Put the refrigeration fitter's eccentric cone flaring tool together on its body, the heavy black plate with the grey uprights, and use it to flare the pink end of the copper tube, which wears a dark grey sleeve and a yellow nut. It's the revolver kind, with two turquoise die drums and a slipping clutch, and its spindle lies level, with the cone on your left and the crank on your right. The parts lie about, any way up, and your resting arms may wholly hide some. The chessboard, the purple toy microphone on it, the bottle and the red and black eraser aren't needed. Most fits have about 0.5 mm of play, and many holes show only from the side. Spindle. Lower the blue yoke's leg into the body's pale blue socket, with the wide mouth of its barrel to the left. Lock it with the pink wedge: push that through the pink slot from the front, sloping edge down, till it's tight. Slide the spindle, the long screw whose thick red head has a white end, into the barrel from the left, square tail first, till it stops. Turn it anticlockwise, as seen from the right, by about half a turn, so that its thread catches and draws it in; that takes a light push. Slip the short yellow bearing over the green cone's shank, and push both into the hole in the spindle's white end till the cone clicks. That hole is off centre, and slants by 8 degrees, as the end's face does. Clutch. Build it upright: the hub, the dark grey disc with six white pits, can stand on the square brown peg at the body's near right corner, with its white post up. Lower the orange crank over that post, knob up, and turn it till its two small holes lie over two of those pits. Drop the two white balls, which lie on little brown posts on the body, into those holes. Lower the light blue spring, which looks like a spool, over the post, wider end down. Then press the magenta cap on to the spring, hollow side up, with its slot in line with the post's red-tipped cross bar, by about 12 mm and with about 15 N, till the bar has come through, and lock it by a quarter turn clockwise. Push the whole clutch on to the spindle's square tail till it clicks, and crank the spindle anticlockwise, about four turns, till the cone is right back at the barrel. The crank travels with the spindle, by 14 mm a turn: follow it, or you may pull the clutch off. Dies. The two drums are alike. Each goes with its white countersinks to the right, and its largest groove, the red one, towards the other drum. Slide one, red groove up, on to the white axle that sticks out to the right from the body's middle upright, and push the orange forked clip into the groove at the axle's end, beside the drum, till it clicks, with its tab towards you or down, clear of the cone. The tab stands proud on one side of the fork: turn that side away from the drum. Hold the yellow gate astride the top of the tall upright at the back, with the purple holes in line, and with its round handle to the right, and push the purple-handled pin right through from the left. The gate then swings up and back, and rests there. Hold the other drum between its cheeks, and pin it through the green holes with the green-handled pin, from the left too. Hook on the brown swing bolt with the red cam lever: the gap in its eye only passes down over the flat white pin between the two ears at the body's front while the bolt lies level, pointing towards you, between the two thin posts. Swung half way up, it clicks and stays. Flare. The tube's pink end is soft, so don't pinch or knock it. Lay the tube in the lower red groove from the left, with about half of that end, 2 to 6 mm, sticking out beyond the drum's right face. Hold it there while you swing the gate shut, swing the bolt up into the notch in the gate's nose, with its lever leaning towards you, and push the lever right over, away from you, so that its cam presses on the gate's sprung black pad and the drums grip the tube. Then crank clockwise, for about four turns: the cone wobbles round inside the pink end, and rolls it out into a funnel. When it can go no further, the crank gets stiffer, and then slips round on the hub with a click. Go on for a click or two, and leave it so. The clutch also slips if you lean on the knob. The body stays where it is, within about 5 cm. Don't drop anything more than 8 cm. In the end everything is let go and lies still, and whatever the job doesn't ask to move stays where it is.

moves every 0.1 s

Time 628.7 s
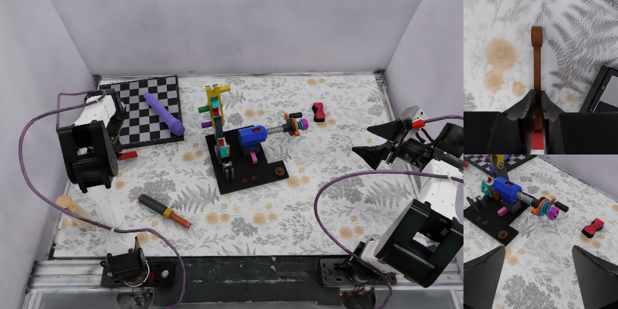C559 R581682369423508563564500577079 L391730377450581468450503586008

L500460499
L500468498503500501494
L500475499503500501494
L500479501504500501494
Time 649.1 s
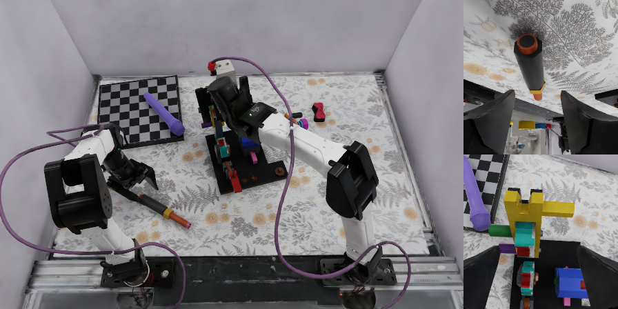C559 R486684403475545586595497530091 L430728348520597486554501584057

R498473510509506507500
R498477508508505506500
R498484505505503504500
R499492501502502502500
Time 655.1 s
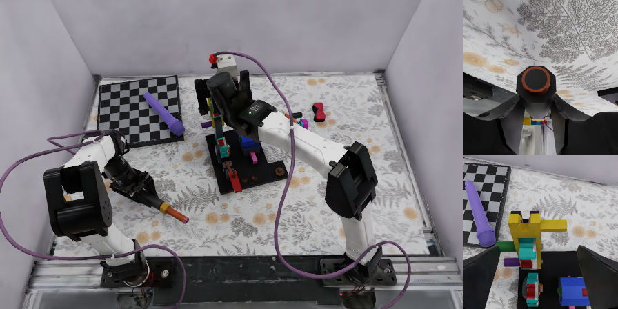C559 R486678405477538590597501525091 L432727343522596485550502586030

L499490501
L499490502
L498491503
L499493503
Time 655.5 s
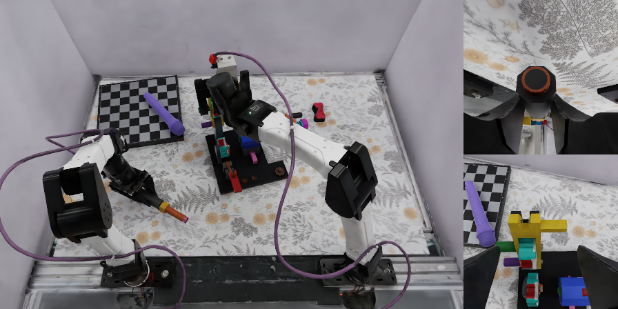C559 R486678405477538590597501525091 L432725343522597486550501586030

L499496501
hold
hold
hold
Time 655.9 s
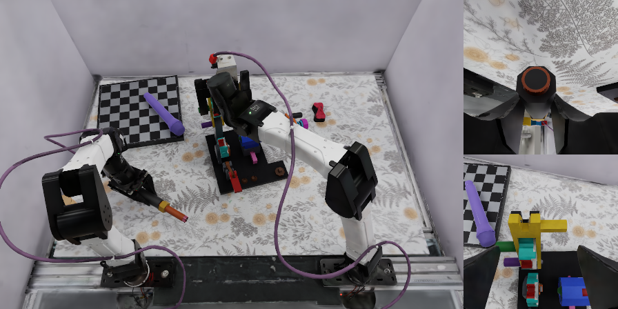C559 R486678405477538590597501525091 L432725343522597486550501586030

hold
L501496507505497499490
L503491513509494498490
L508484523518489497490
L513478532525485495490
L517477539531481493490
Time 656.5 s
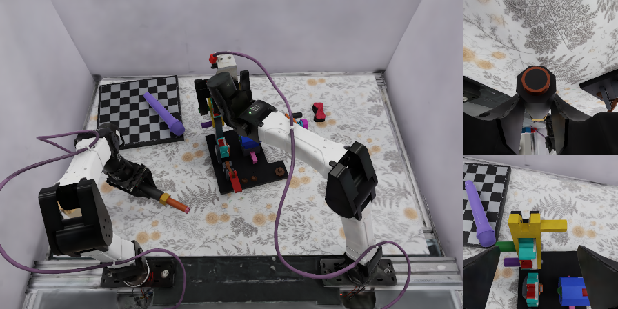C559 R486678405477538590597501525091 L433719348521598504542487590030

L519480540532479491490
L520485542532479490490
L521486547533479490490
L520486551535479490490
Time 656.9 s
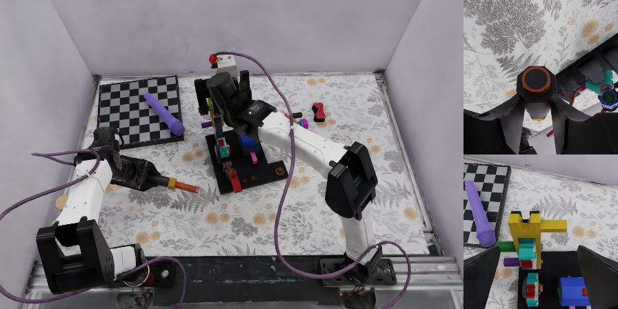C559 R486678405477538590597501525091 L438714356521591536523460588030

L518485554536479490490
L514485554536479491490
L510484555536479493490
L506485554535479494490
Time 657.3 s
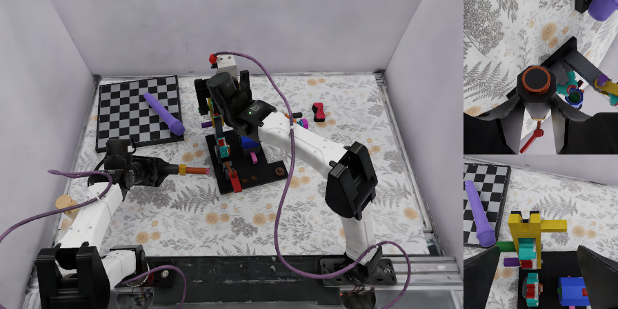C559 R486678405477538590597501525091 L444714365518577561506437578030

L505483553535479494490
L506482550534481495490
L509481548532482495490
L514483543527486496490
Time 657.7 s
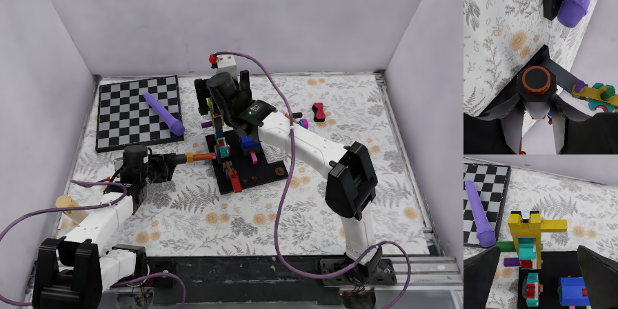C559 R486678405477538590597501525091 L448715374510563577495423563030

L517484537522488496490
L519484531518491497490
L520486526516492497490
L515486521513495496490
